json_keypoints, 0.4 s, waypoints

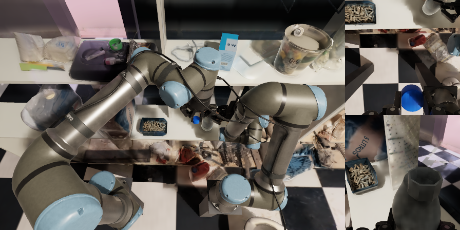R 464 -236 187, 43 80 -42, 88 -47 0, 45. L 233 -114 492, -1 0 -100, 0 -100 0, 30. Camera -167 -36 1149, 53 3 -84, 3 -100 -1
{"right": {"points": [412.5, -332.5, 237.5, 435.5, -221.1, 187.3, 492.5, -251.7, 187.3]}, "left": {"points": [233.5, -113.2, 611.7, 232.8, -138.7, 491.8, 232.7, -88.7, 491.7]}}

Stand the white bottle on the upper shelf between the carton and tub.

{"right": {"points": [382.4, -315.1, 267.6, 422.5, -213.0, 217.3, 445.3, -225.2, 217.3]}, "left": {"points": [233.6, -113.0, 612.1, 232.9, -123.6, 492.1, 232.8, -103.6, 492.0]}}
